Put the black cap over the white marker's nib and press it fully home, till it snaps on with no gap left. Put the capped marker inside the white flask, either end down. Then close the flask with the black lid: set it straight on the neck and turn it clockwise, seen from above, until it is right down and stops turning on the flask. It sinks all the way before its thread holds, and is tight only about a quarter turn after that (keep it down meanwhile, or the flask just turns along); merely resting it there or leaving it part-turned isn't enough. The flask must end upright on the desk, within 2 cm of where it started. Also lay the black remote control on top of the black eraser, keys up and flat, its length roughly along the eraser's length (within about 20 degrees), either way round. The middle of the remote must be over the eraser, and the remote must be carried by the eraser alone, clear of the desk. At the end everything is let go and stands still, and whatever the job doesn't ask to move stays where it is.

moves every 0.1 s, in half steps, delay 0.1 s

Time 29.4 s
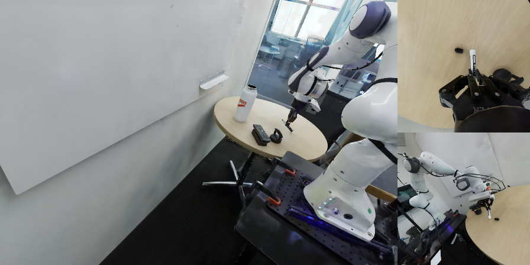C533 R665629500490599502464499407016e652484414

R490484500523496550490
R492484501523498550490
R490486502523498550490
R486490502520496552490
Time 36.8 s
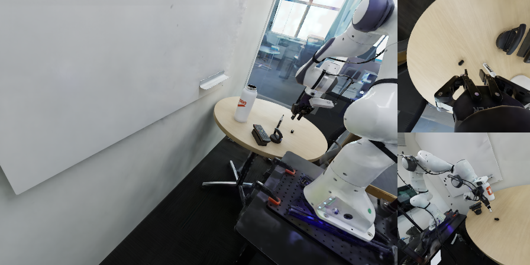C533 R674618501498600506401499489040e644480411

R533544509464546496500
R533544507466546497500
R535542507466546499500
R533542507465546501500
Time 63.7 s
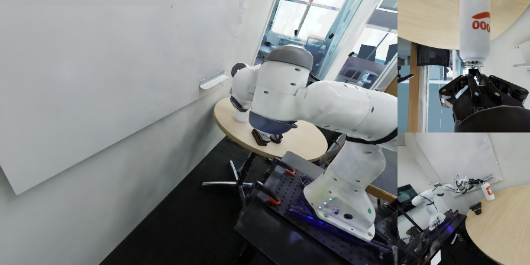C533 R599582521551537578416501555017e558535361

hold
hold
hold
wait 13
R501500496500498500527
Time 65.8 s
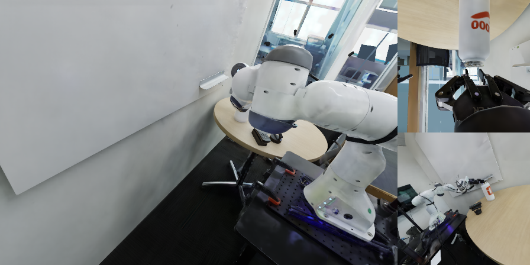C533 R599582521551537578416500554044e558535361

hold
hold
hold
hold
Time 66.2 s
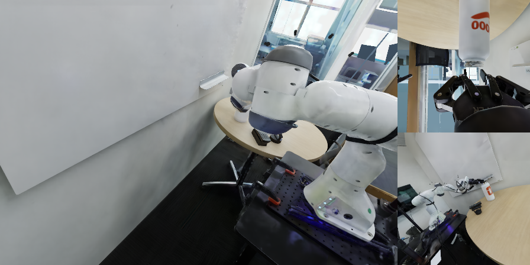C533 R599582521550536578416500554044e558534361

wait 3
R500482500
R502462500
R514450486491496505500
R529442472485492508500
R545452454474486514500
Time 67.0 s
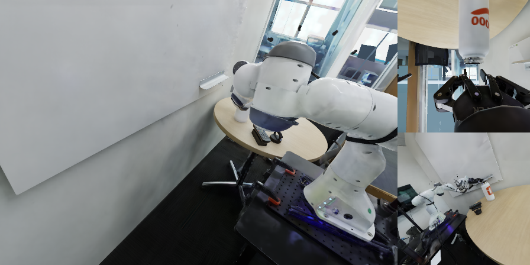C533 R600577520549537579415500552044e560527361

R556464440465484519500
R562490429456480524500
R561512422451476527500
R539518441462480524500
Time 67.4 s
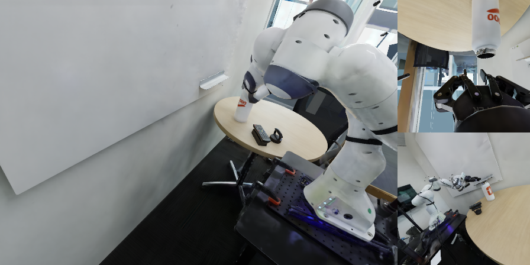C533 R610574512541551575411504545044e568503363

R533530446462480526500
R534536451460478526500
R530528464469482519500
R538534463469482519500
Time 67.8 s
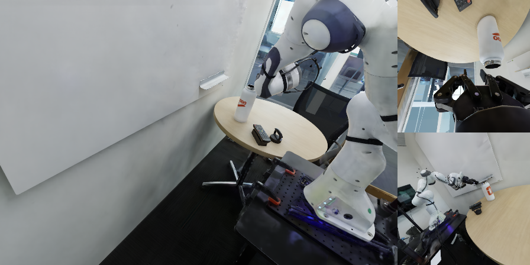C533 R615580504529568567407503537044e584481368

R542542462467480517500
R537536469472484514500
R542542466469482515500
R544546462465482515500
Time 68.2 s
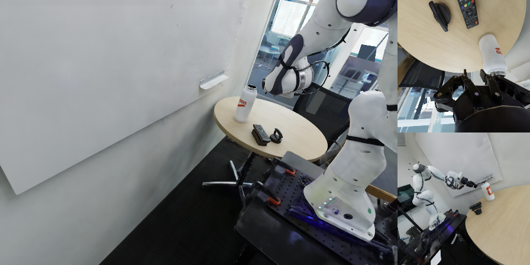C533 R620586498518579558404502528044e602469375

R539540468470484512500
R546542465466484511500
R551548459462482510500
R548540465467486507500
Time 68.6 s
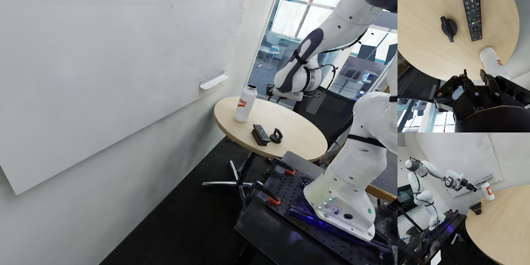C533 R625594492509589546402500518044e619464380

R556540464467486505500
R561546461463484504500
R554546466465488501500
R558554462464488500500
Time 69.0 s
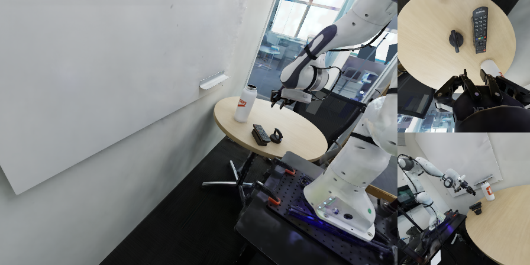C533 R631599486502594533400499509044e630462382

R559564457460486500500
R550560463464490500500
R552566466464490498500
R551572469466492497500
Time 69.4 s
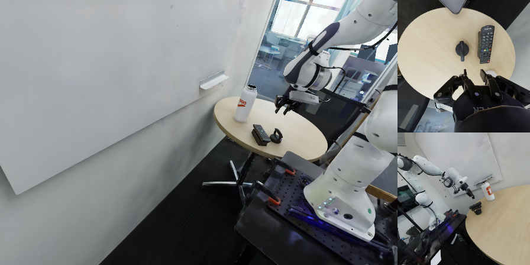C533 R636604480498598519400498500044e632462384

R549578471466492495500
R543568480473498494500
R536566487479500495500
R530564490483502495500
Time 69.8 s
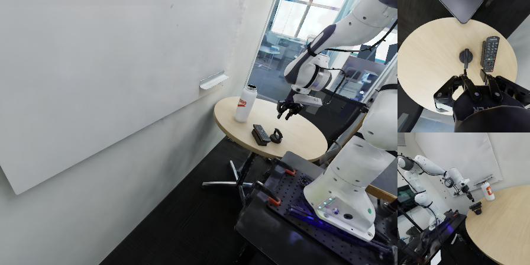C533 R640610476499600510400499494044e631464388

R528562492482502497500
R528560492484504498500
R528556492484504498500
R528552492484506498500
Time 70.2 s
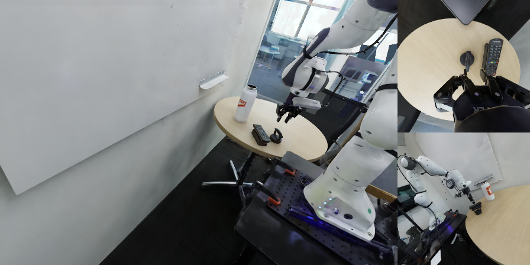C533 R640614476499600507400500492044e629466391

R526552492486506498500
R526552492486506498500
R524548491486506498500
R523542493488506498500
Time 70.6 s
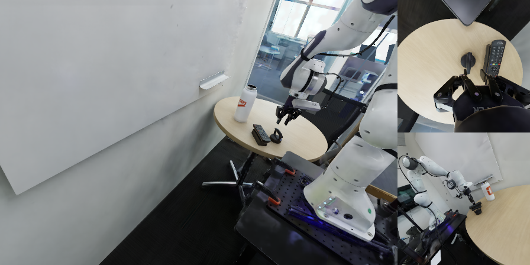C533 R641617475499600505400500492044e628467394

R521536495488506498500
R521534495490506498500
R521532495490506498500
R519532493490506498500
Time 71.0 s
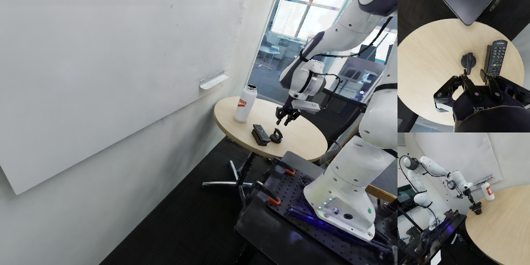C533 R641618475500600504400500492044e627468395

R519530495490506498500
R515524496492504499500
R508516499
R502508500
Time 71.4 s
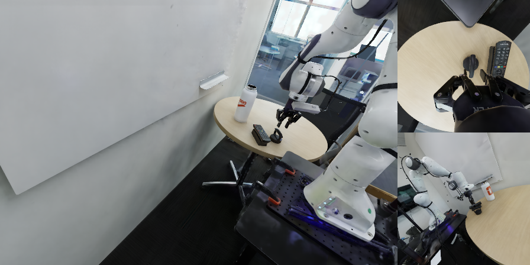C533 R644621475500600500400500495044e626470398

hold
R496496497
R498492498
R498492498
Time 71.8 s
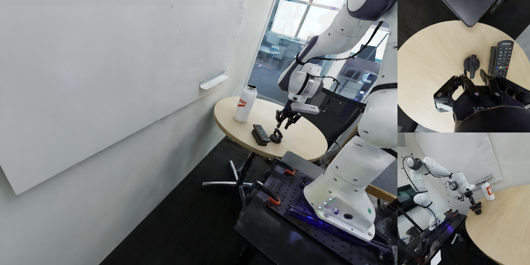C533 R644622475501600500400501495044e626471399

R499494496
R499494496
R499494496
R499494496
R499494496
R499496494
R501498494
R501500494
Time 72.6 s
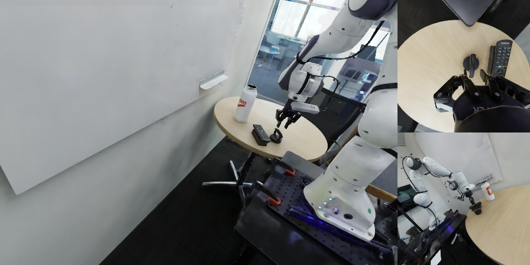C533 R644621475500600500400500495044e626471399

R503500494
R503500496
hold
hold
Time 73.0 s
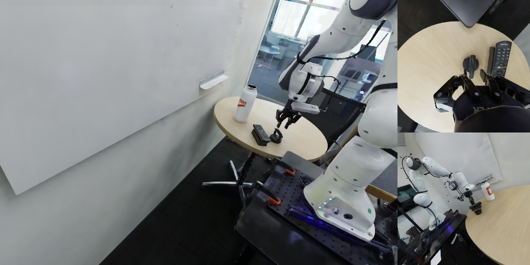C533 R644621474500600500400500495044e626471398

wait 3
R500516502500502498500
R499530504500504498500
R497532504
R499540506500504498500
R501544508
